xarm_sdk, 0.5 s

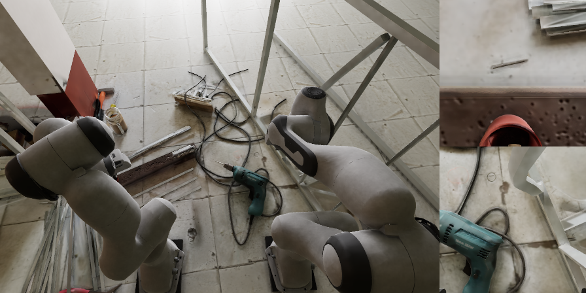R 323 -253 313, -3 2 -100, 0 -100 -2, 78. L 334 500 77, -2 -2 -100, 44 -90 1, 6. Camera -186 38 1127, 54 -3 -84, -4 -100 1
right.set_servo_cartesian([322.7, -252.5, 313.1, -179.0, 1.9, 0.0])
right.set_gripper_position(850)
left.set_servo_cartesian([333.7, 499.7, 77.5, 179.3, 1.7, 26.2])
left.set_gripper_position(69)

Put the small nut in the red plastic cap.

left.set_servo_cartesian([339.1, 504.1, 80.7, 180.2, -0.1, 26.9])
left.set_gripper_position(0)
